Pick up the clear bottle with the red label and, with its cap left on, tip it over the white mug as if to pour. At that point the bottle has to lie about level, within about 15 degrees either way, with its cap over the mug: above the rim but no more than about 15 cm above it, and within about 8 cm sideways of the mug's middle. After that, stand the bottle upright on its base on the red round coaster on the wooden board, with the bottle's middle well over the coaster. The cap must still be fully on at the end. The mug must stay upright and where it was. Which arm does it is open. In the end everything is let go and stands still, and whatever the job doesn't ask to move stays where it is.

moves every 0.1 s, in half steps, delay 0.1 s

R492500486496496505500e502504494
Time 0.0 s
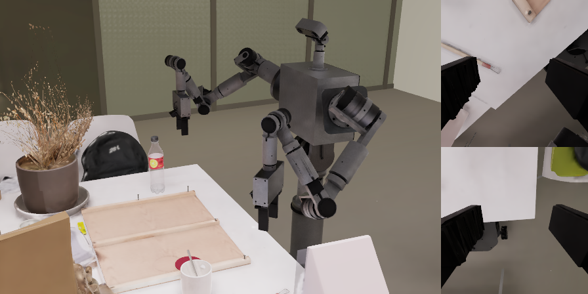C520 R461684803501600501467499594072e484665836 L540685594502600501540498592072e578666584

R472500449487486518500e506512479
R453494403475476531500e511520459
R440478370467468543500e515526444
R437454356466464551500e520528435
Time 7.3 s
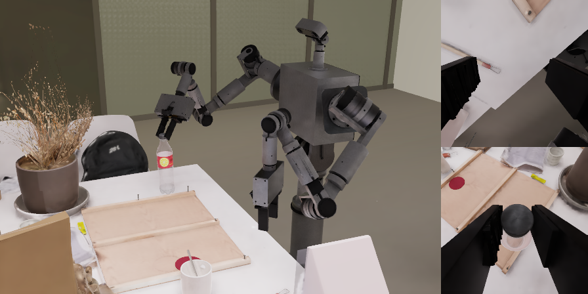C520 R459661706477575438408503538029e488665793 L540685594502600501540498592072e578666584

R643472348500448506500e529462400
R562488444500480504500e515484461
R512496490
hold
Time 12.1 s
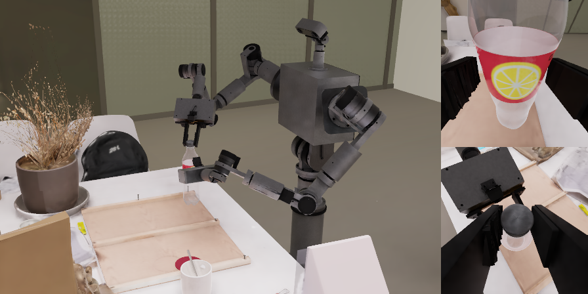C520 R477657687489575434401501517029e492660777 L477683690466530589593499535072e571677612

L500504506
L499502504
L499500504
L499500504
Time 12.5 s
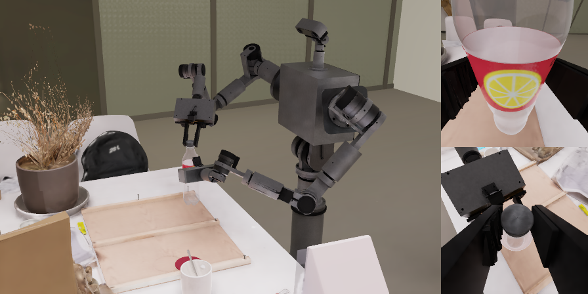C520 R477657687489575434401501517030e492660777 L477684690467531589594499535072e570677611

L499502504
L499502504
L498502506e498494489
L498502506e499494487
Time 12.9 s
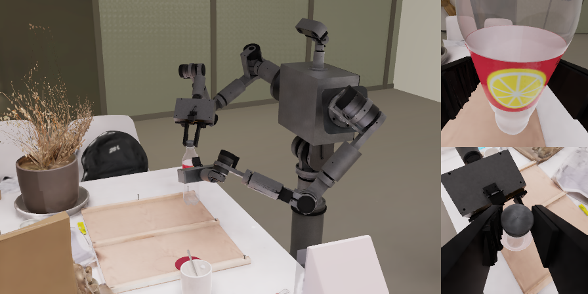C520 R477657687489575434401501517030e492660777 L476684691466531589593499536072e570677611

L500504504
L499502504
hold
L497500501
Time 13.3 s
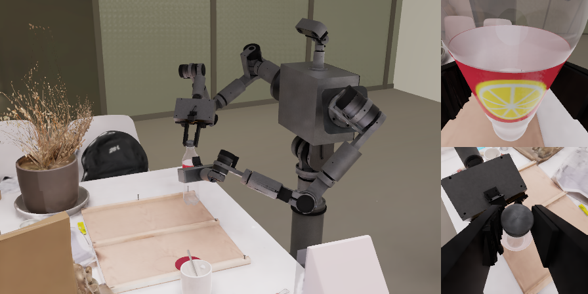C520 R477657687489575434401501517030e492660777 L476684692467531589594499535072e570676611

hold
hold
hold
hold
L500500500500500500478
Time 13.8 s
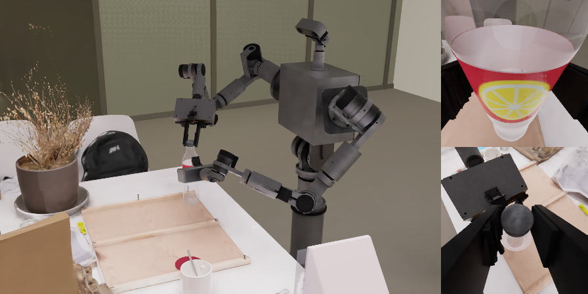C520 R477657687489575434401501517030e492660777 L476684692467531589594499535072e569676611

L500500500500500500478
L500500500500500500491
L500500500500500500492
L500500500500500500492
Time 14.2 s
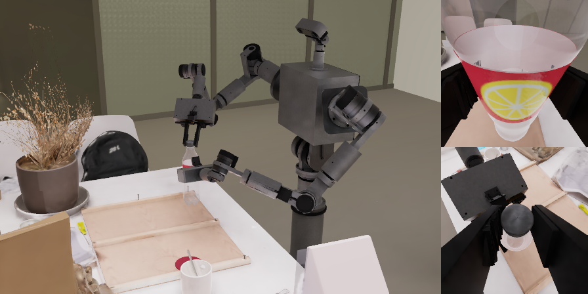C520 R477657687489575434401501517030e492660777 L476684692467531589593499535059e569676611

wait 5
R500502500500500500540
R500500500500500500540
R499500502500500500520
hold
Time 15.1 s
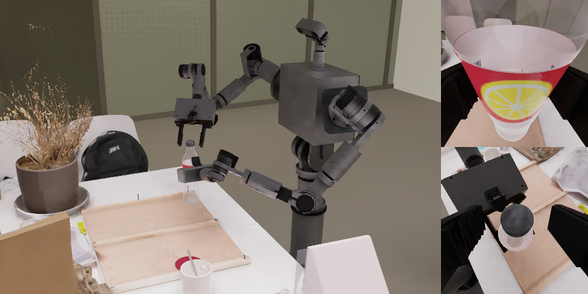C520 R477657687489575434401501517071e492660777 L476684692467531589593499535059e569676611

hold
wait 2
R502492507
R503482516
R502478518
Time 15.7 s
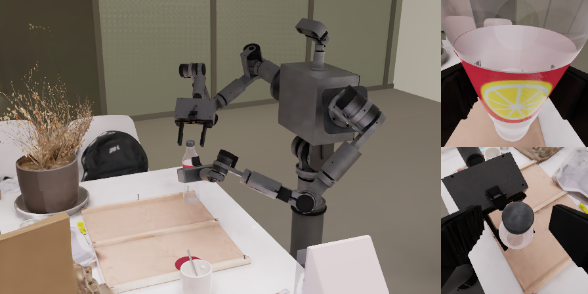C520 R478656689489575434401500516071e491659777 L476684692467531589593499535059e569676611

R502478518
R504478518
R502486511
R500486511e505498491
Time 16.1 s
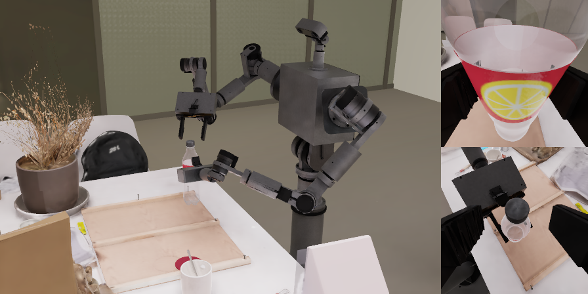C520 R478652692489575434401500516071e490657776 L476684692467531589593499535059e569676611

R503482516e506496489
R504478517
R504478518
R504478518
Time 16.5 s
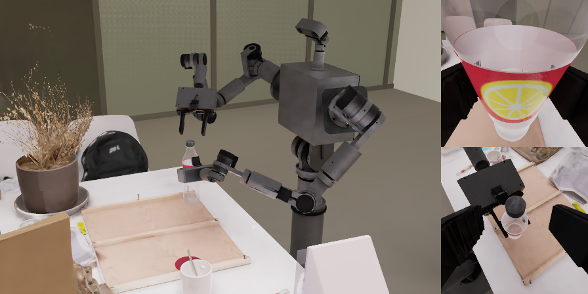C520 R479648696490575434401500516071e490656775 L476684692467531589593499535059e569676611

R500486511
R499494502
hold
hold
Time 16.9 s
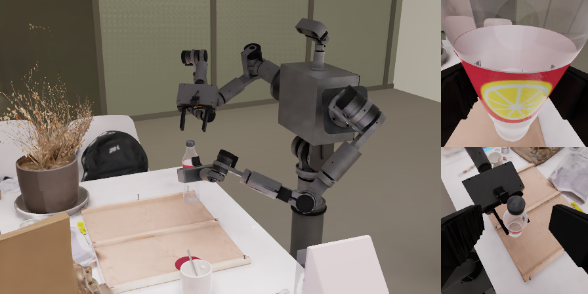C520 R479646697489574434401500516071e489655775 L476684692467531589593499535059e570676610

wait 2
L496504482500494500490e513506494
L487512431503478497490e541516475
L484522366505460493490e577524454
L492528305503446493490e611526437
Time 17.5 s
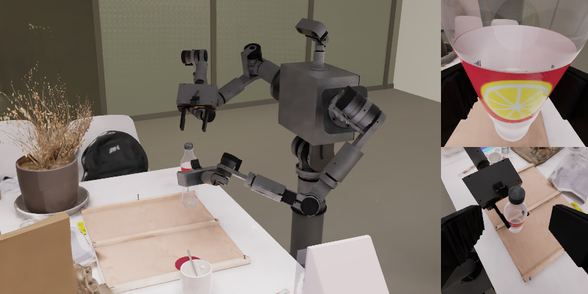C520 R479646697489575434401500516071e489655775 L473686678454530583587496549059e579678605

L509522266502438494490e635518431
L532510251499436497490e645504433
L551492263496442500490e643490438
L562478297493452502490e626478449
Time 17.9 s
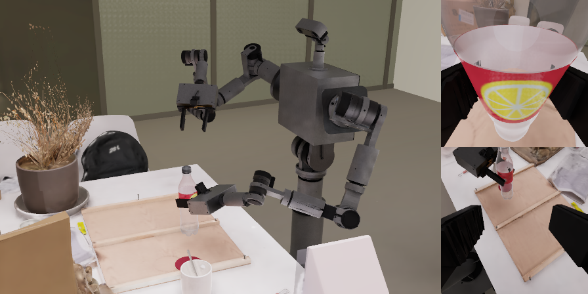C520 R479646697489575434401500516071e489655775 L478687628422531555556495583059e604680593

L555472348493464502490e598474462
L538478412495480502490e560482478
L516492468497492501490e524492492
L504500495
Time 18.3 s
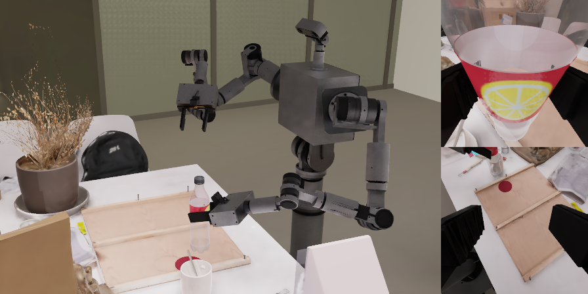C520 R479646697489575434401500516071e489655775 L486682605413531538540500592059e620676586

hold
hold
hold
L500500500513496494490
L500500500526490486490
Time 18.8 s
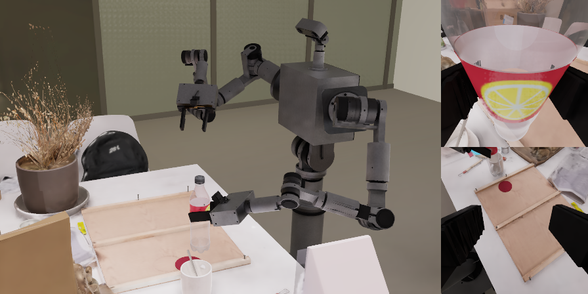C520 R479646697489575434401500516071e489655775 L486682606413531538539495592059e620677587

L500500500544484480490
L500498500559480475490
L498498499571474469490
L498498499579470466490
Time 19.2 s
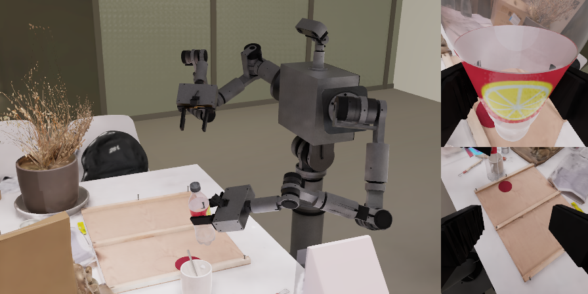C520 R479646697489575434401500516071e489655775 L486683606413532539519450584059e619679590

L500498500582470465490
L500498500582472465490
L498498499577474467490
L498498499570474468490
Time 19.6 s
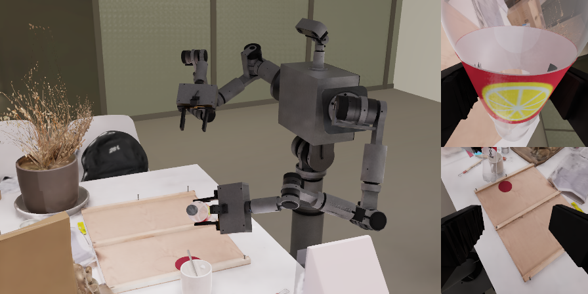C520 R479646697489575434401500516071e489655775 L486683606413531539485409540059e617682595

L498498499557478474490
L500500500546484479490
L500498500531490486490
L498498499518492492490
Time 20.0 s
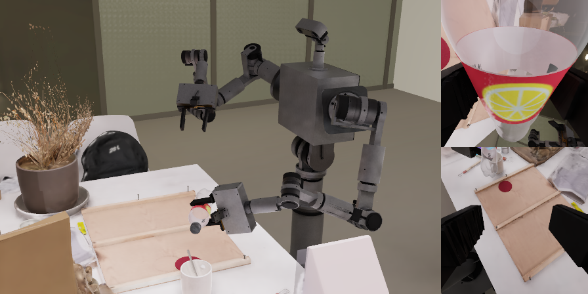C520 R479646697489575434401500516071e489655775 L486683606414532539467406503059e615684598

L498500499508496496490
hold
hold
hold
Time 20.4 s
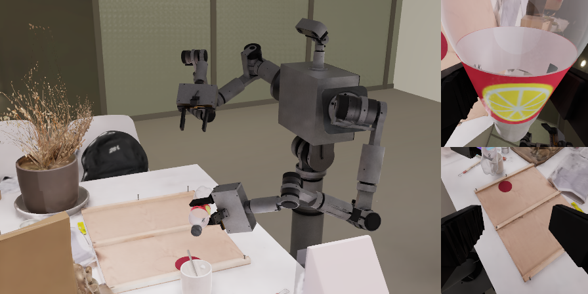C520 R479646697489575434401500516071e489655775 L486683606413532539465406499059e615683598

hold
L495504496490500503490e500498494
L480512484464502510490e501488479
L466522477430506516490e500478460
L459524474402514523490e500466442
L459518489384524529490e501458436
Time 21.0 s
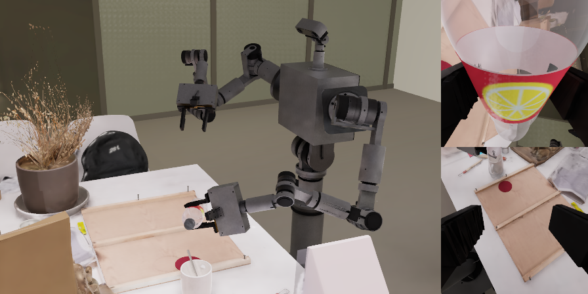C520 R479646697489575434401500516071e489655775 L479685602410536526479413545059e615680592

L468514511378534533490e501454436
L483518540385542534490e503454441
L498522557398544532490e502456449
L510524559421540524490e501464462
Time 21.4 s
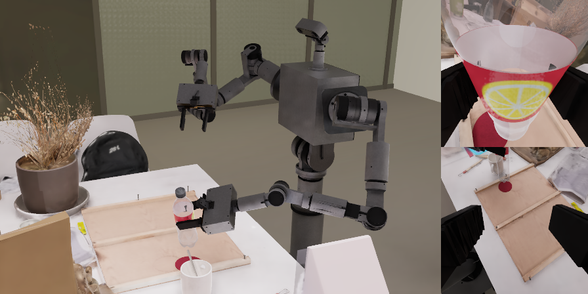C520 R479646697489575434401500516071e489655775 L474687608408531523516478596059e615672580

L510520540453526512490e500478478
L505510515483510504490e501492492
L501504503
hold
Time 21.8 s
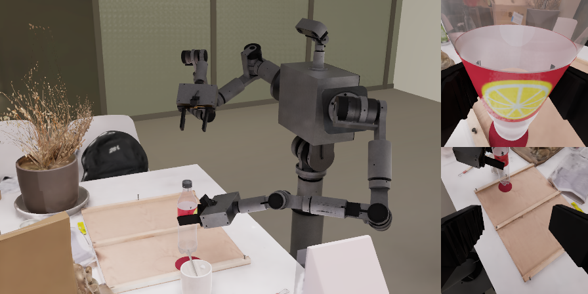C520 R479646697489575434401500516071e489655775 L476690614409531527529499596059e615668577

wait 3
L503508499500500500506
L503516497
L501518496
L501516498
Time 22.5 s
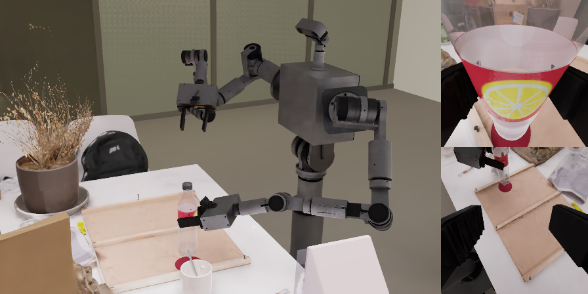C520 R479646697489575434401500516072e489655775 L476692612409531527528500596059e615668577

L501514498
L501512498
L501512498
L501512498
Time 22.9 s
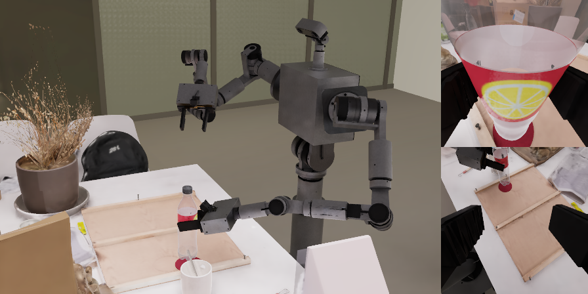C520 R479646697489575434401500516072e489655775 L476694611409531527528500596059e615668577

L502510501
L503508499
L501508498
L501508498
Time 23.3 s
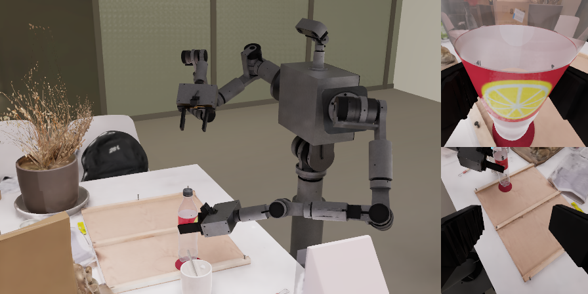C520 R479646697489575434401500516072e489655775 L476696611409531527528500596059e616669577

L500506500
L500506500
L500504500
L501504498
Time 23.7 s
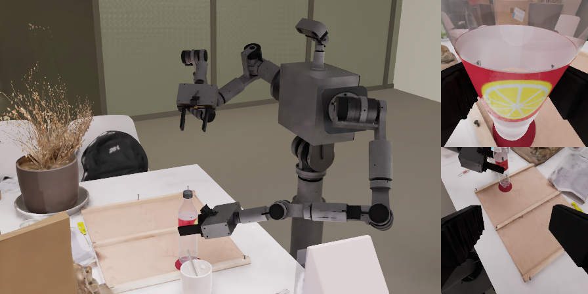C520 R479646697489575434401500516072e489655775 L476697611409531527528500596059e616669578

L501504498
L500506500
L500506500
L502506501
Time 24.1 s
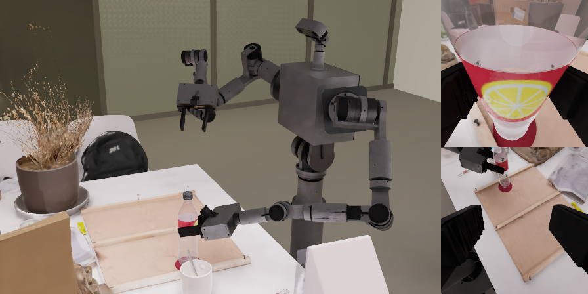C520 R479646697489575434401500516072e489655775 L476698611409531527528500596059e616669578

L501504498
L501504498
L500504500
L500504500
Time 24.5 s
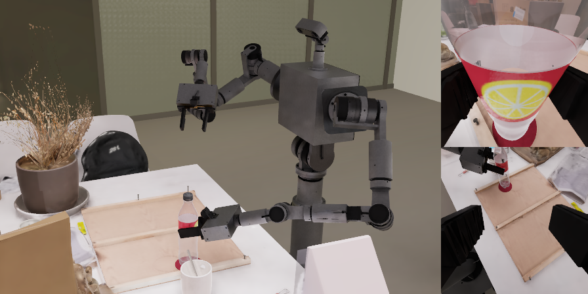C520 R479646697489575434401500516072e489655775 L476699611409531527528500596059e616669578

hold
hold
hold
hold
L500500500500500500514
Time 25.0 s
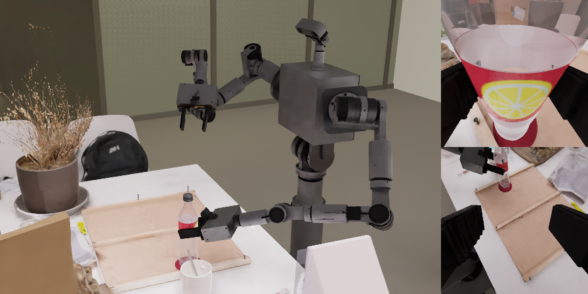C520 R479646697489575434401500516072e489655775 L476699610409531527528500596059e616669578

L500500500500500500513
L500500500500500500505
hold
hold
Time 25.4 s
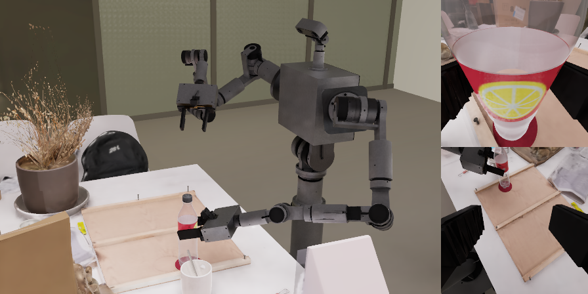C520 R479646697489575434401500516072e489655775 L476699610409531527528500596072e616669578

hold
L510494497
L519486494
L522484493
L522484493
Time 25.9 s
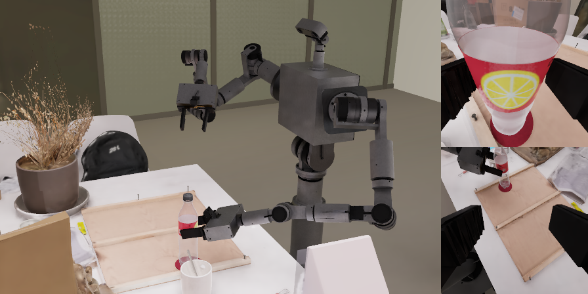C520 R479646697489575434401500516072e489655775 L479698611409531527529500596072e619668577

L522484493
L522484491
L522484493
L522484493
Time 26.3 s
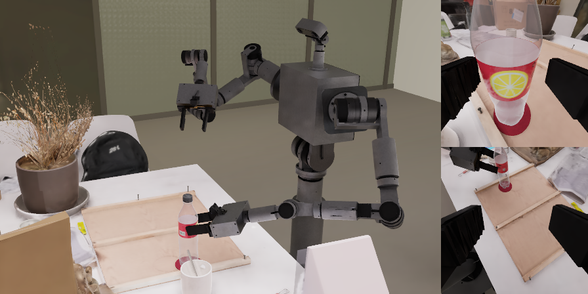C520 R479646697489575434401500516072e489655775 L484694610409531527529500596072e623666575

L522484491
L522484493
L522484493
L522484493
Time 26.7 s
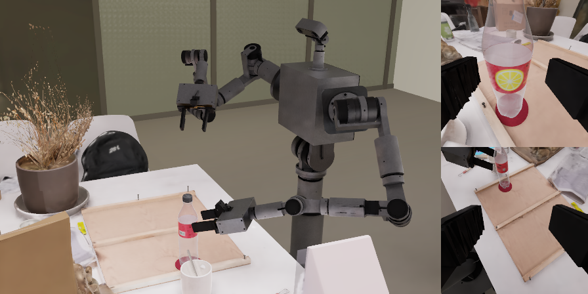C520 R479646697489575434401500516072e489655775 L488691608409531527529500596072e628663574

L522484491
L522486493
L512492496
hold
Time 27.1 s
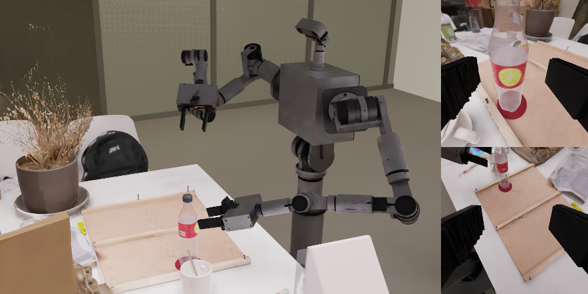C520 R479646697489575434401500516072e489655775 L492688607409531527529500596072e631660573

hold
hold
hold
hold
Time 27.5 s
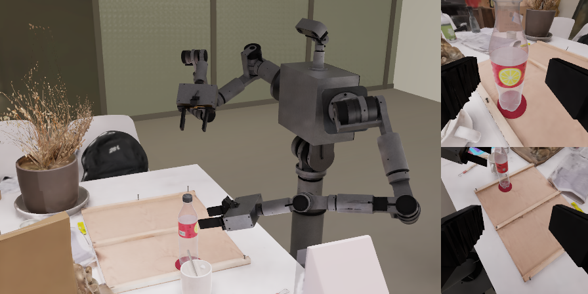C520 R479646697489575434401500516072e489655775 L492688607409531527529500596072e632660572

hold
hold
hold
hold
